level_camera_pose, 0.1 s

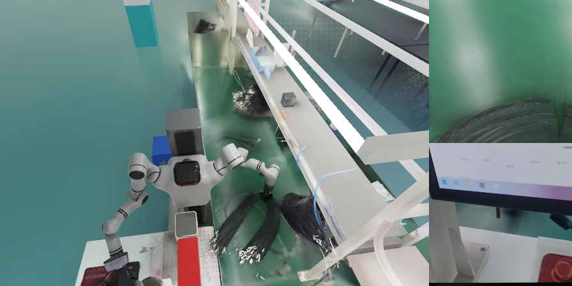R -398 1205 169, 32 60 -74, -92 1 -39, 66. L 337 1299 711, 1 100 0, 98 -1 -18, 0. Camera 1341, 0 72 69, 100 0 0
R400801292532560426408501461066 L584825428501600500598499482000

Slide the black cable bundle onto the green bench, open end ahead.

L583825435501600502599500486000
